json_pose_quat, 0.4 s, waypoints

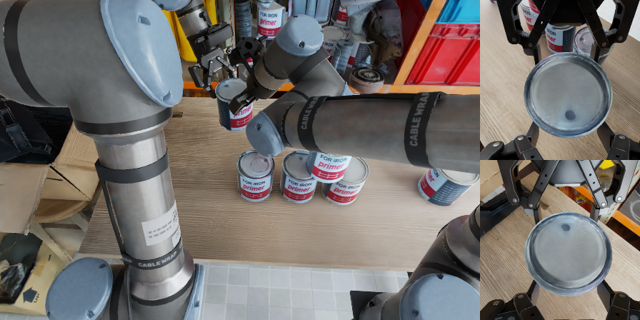R 499 45 191, 35 36 -86, 72 -69 0, 76. L 556 105 189, -35 -37 -86, -72 69 0, 76. Camera -109 4 754, 60 6 -80, 6 -100 -3
{"right": {"position": [0.499, 0.045, 0.191], "rotation": [0.101, -0.888, -0.378, -0.239], "gripper": 0.076}, "left": {"position": [0.556, 0.105, 0.189], "rotation": [0.243, 0.379, -0.887, 0.102], "gripper": 0.076}}

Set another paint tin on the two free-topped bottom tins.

{"right": {"position": [0.473, 0.032, 0.213], "rotation": [0.093, -0.904, -0.337, -0.248]}, "left": {"position": [0.527, 0.077, 0.209], "rotation": [0.252, 0.335, -0.904, 0.090]}}
